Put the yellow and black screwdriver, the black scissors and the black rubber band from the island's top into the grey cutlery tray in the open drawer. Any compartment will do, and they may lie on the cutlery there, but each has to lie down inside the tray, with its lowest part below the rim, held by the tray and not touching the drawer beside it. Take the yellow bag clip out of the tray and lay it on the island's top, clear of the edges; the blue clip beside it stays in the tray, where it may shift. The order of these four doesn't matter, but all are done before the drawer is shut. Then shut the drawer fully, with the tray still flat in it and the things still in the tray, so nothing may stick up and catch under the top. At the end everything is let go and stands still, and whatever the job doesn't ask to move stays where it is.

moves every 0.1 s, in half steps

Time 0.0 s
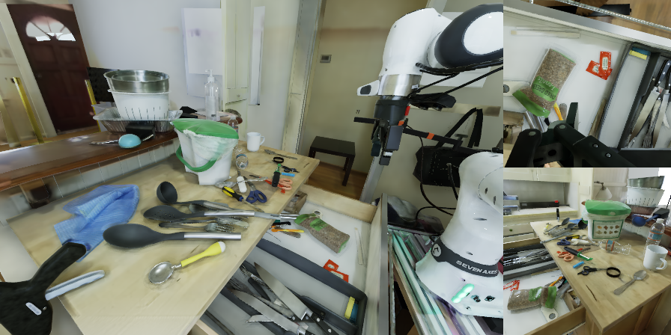C526 R592557379502599487469488406089e699489335

R487522485500488500500
R478546469500476500500
R471554463500472500500
R466564456500466500500
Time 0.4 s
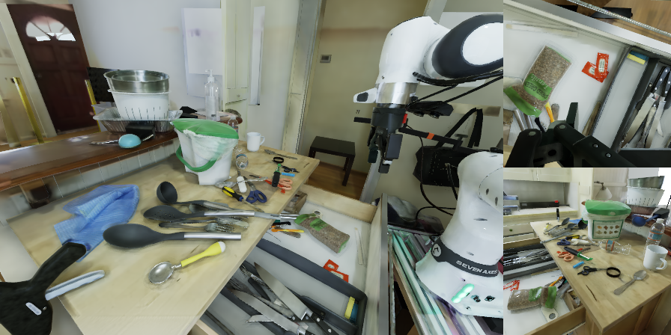C526 R590563375503599487478488403089e698488337

R462568454500464500500
R460572451500460500495
R458574450500458500495
R457576447500460500494
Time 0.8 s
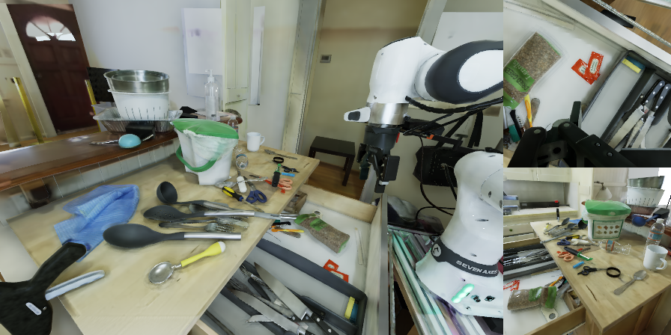C526 R585573368506599489497489401083e694485342

R457576447500460500500
R457576447500462500500
R457576447500464500500
R458578450497464501500
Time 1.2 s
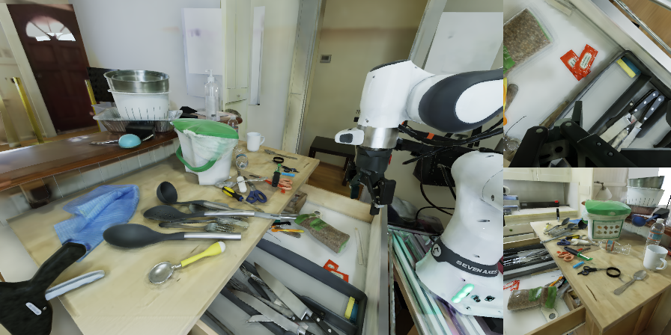C526 R580584360509599491515490402081e686481347

R460578451497466501500
R462580452498464499500
R462582452498464499500
R463582453498462499500
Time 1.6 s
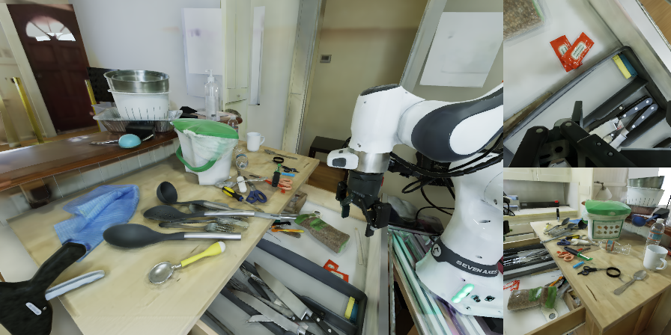C526 R575596354510599493532490406081e675476350

R464586455498458499494
R468588457499456497494
R474590462501452498494
R479590467501448498500
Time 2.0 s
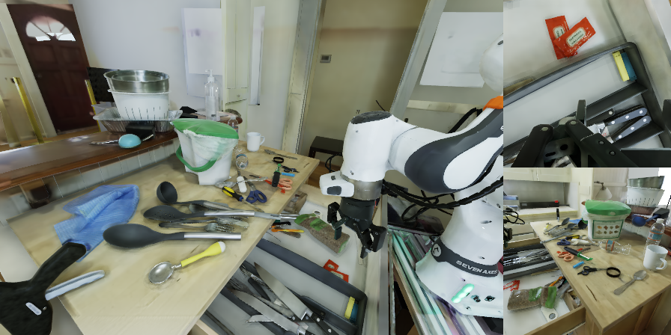C526 R571609347512599496552490415074e660473351

R483592476501448498500
R488594483500452500500
R494598490500460500500
R496596494500470500500
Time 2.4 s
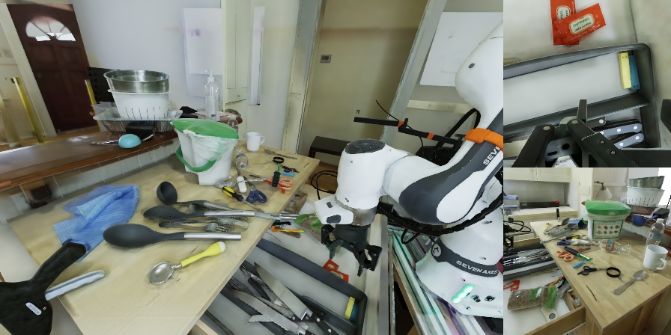C526 R570622344513599498569490429073e644473350

R498590495501478498500
R496574496500482500500
R496560496500488500500
R493548496499492502500
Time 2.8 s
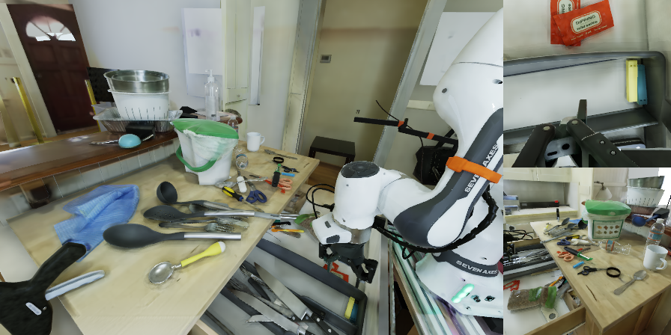C526 R572633344514599500575489434073e631475348

R491538496
R489532495
R487526494
R487524494
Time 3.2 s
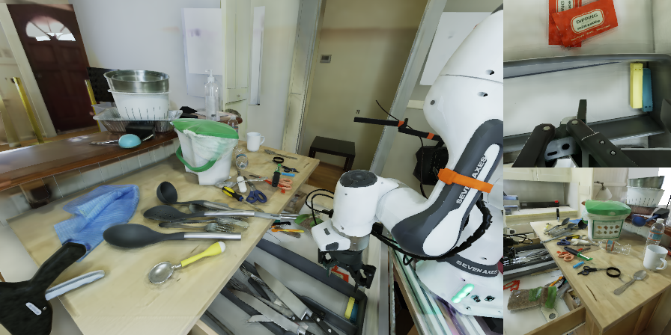C526 R572638344514599500575489435073e626477347

R487522494
R489520495
R489518495
R488512496
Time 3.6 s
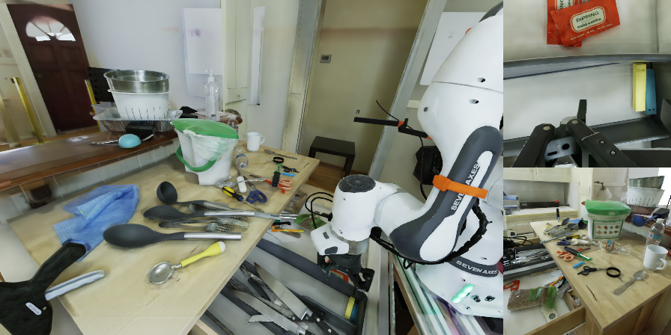C526 R572641344514599500575489435073e622478346

R488508496
R488504496
R488502496
R488500496
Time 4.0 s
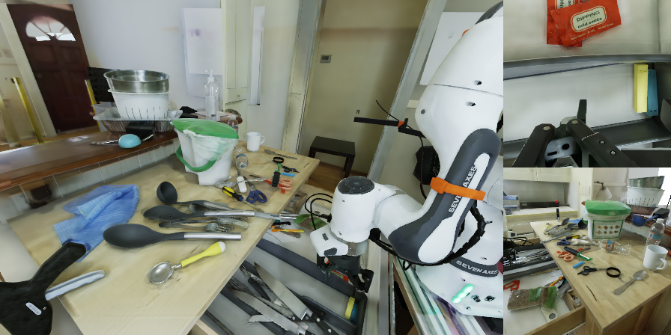C526 R572642344514599500575489435073e621478346

R488500496
R490500497
R495500497
hold
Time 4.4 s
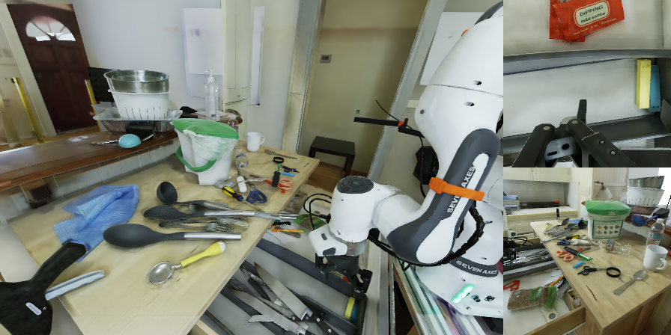C526 R570641344513599499576489436073e620479346

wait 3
R507508499
R513520496
R521532493
R528540494
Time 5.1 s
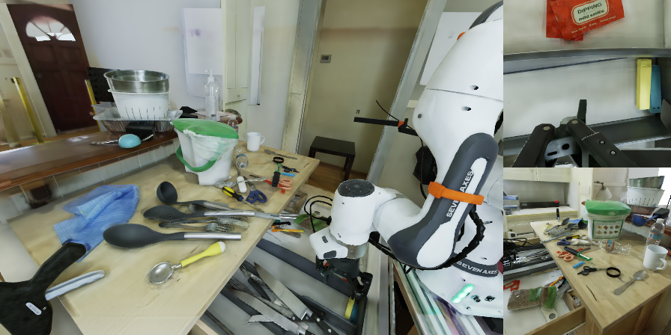C526 R571644343513599499576490436073e618480345

R527544496
R521544497
R516544499
R511544501
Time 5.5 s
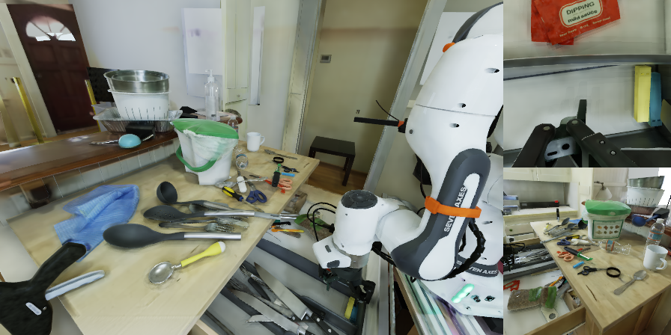C526 R574650342513599500576490436073e612483344

R507544504
R502542505
R499538506
R500534504
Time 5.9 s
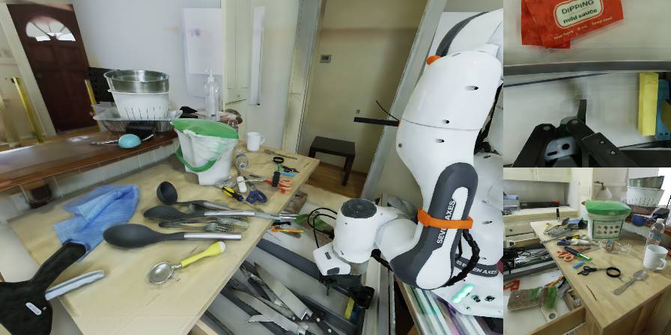C526 R575656342513599500576490436073e606487344

R500528504
R500522504
R498524504
R498524504
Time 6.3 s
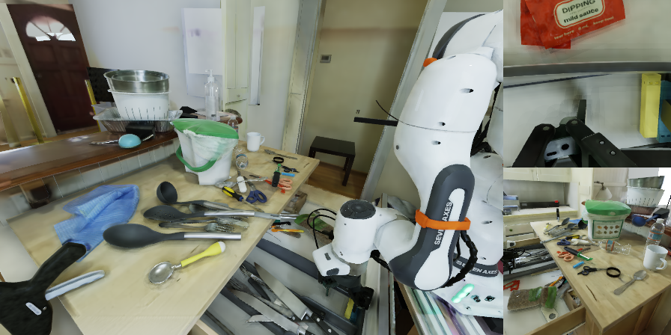C526 R575656342513599500576490436074e605487344

R498524504
R498524504
R496520504
R495518506
R492516507
R488514510
R486510511
R483508512
R479508514502500501500
R479506516504500502500
R479506519504498504500
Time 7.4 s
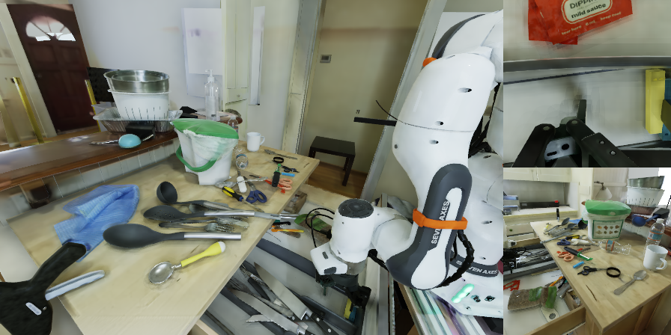C526 R573656342512599500576491436073e605487344

R484510519506496505500
R485510517505494507500
R487514518506492505500
R490512515504494504500
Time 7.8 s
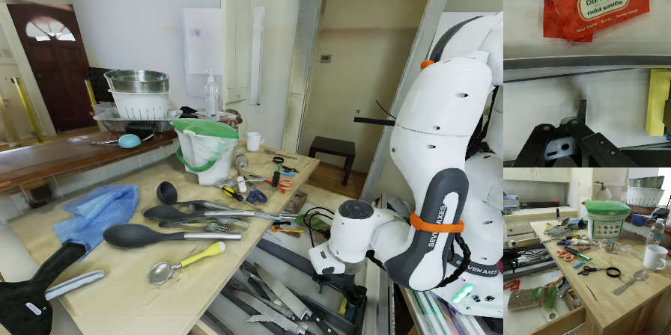C526 R570657344508600502577495437073e603489343

R489512517506494505500
R487512516506492505500
R490514515505494503500
R496514512504494502500
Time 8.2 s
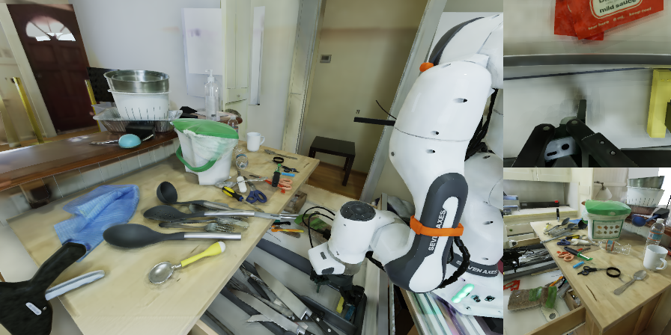C526 R568658345505600504579498438073e602490341

R499508511
R499510511
R502512510
R500500500500500500500
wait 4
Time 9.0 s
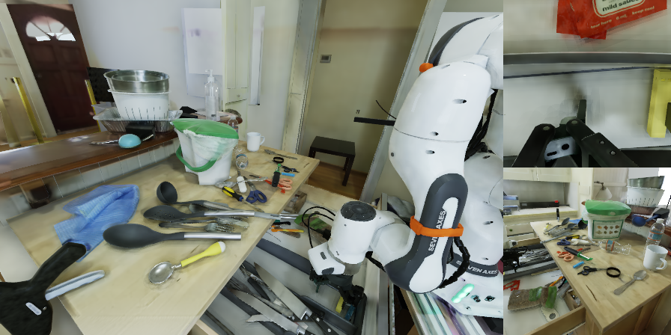C526 R568658345505600504579499439073e602490341

hold
hold
hold
hold
